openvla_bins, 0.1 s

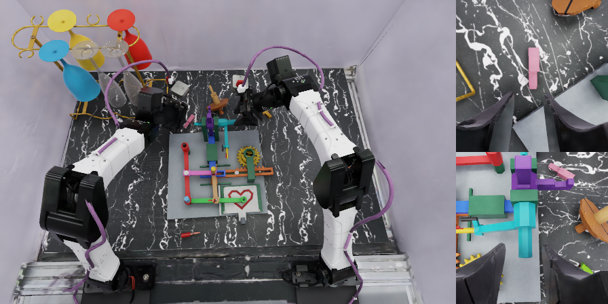R 25 -111 774, -87 20 45, -3 -93 37, 40. L -168 -120 856, 36 -38 85, 86 48 -15, 33. Camera 839, 1 -37 -93

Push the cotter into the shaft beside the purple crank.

128 128 128 128 128 128 112 129 129 134 126 127 128 89
